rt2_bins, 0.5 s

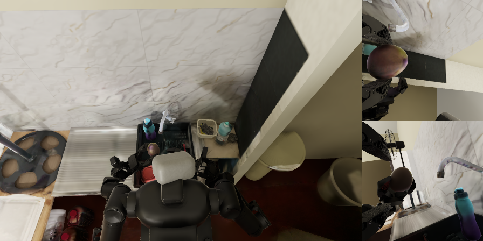R 269 42 330, 38 92 -1, -23 8 -97, 92. L 301 96 338, 38 -83 42, -92 -33 18, 68. Camera -158 -23 1375, 52 -2 -85, -4 -100 1

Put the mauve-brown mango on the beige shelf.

0 128 129 128 128 128 128 0 127 127 128 128 129 128 86
